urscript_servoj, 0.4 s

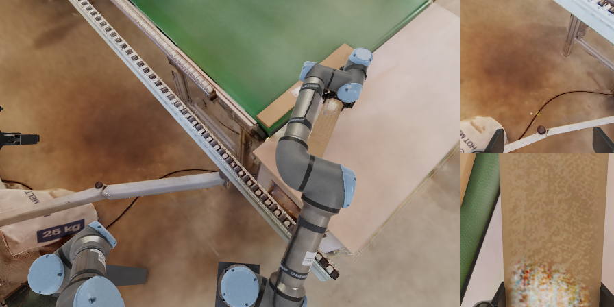R joints -108 -148 -35 -87 90 5, 767 -697 523, -1 0 -100, -39 -92 0, 82. L joints -43 -53 -110 -87 70 41, 371 368 852, 49 1 -87, 2 -100 0, 87. Camera 21 -275 1606, 41 2 -91, 6 -100 0
servoj([-1.8817, -2.5868, -0.6090, -1.5232, 1.5733, 0.0807]) # right
rq_move(16) # right
servoj([-0.7572, -0.9231, -1.9125, -1.5101, 1.2186, 0.7229]) # left
rq_move(2) # left

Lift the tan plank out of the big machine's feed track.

servoj([-1.8803, -2.5777, -0.6114, -1.5234, 1.5692, 0.0841]) # right
rq_move(133) # right
